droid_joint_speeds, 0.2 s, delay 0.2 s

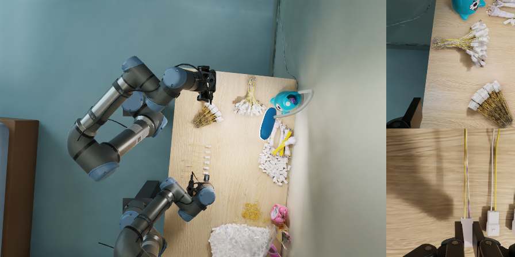R joints -47 -94 -136 -40 90 -133, 370 -140 33, 0 0 -100, 8 100 0, 11. L joints -46 -54 -110 -85 70 40, 377 357 433, 49 -2 -87, -1 -100 1, 87. Camera 295 218 1995, 0 -3 -100, 100 1 0

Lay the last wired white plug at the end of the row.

[0.00, -0.08, -0.02, 0.10, 0.00, 0.00, 1.00, 0.00, 0.00, 0.00, 0.00, 0.00, 0.00, 0.00]
